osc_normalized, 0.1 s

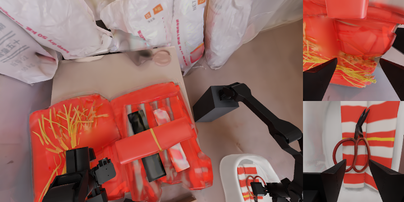R -456 -174 278, -10 13 -99, 79 62 0, 45. L 257 256 588, 16 1 -99, -86 48 -14, 86. Camera 133 65 1184, 22 -27 -94, -78 -63 -1

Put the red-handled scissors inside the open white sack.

[0.005, -0.009, 0.106, 0.001, 0.003, 0.002, -0.87, 0.000, 0.000, 0.000, 0.000, 0.000, 0.000, -1.00]
